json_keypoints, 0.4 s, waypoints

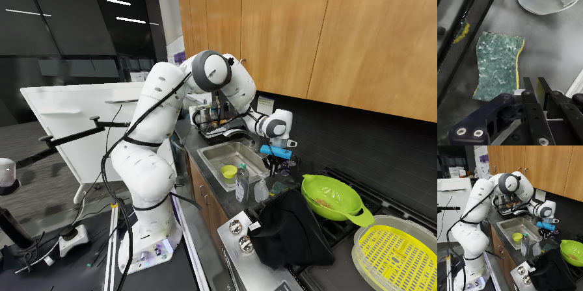R 586 14 217, -17 -10 -98, -45 89 -2, 12. Camera 38 -426 760, 40 78 -47, 88 -48 -4
{"arm": {"points": [606.6, 26.5, 334.3, 593.7, -0.4, 216.9, 579.1, 28.4, 216.4]}}

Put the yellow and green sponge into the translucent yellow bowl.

{"arm": {"points": [624.9, 10.4, 304.7, 632.3, -56.7, 195.3, 589.5, 24.1, 181.8]}}
